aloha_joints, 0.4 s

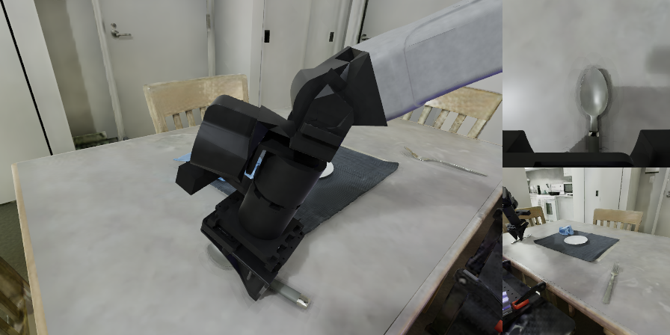R joints 44 138 111 -45 9 26, 363 341 13, 32 10 -94, 28 -96 0, 38. Camera 197 522 314, 66 -59 -47, -65 -76 5
[0.767, 2.411, 1.931, -0.784, 0.155, 0.455, 0.51]

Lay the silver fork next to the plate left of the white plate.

[0.757, 2.411, 1.912, -0.772, 0.153, 0.441, 0.00]
